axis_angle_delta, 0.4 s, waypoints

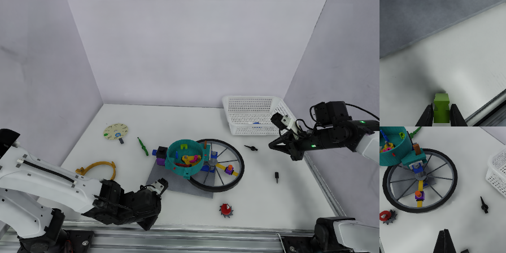R 256 -279 212, 42 62 -67, 83 -56 0, 0. L 105 124 31, 42 -30 -86, -58 -81 -1, 15. Camera -174 11 666, 75 0 -66, 2 -100 2

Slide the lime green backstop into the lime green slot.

right rotation: 0.11 -0.95 0.29 0.1
left position: 1.4 -1.2 13.9; rotation: 0.17 0.13 0.98 4.0; gripper: 0.0
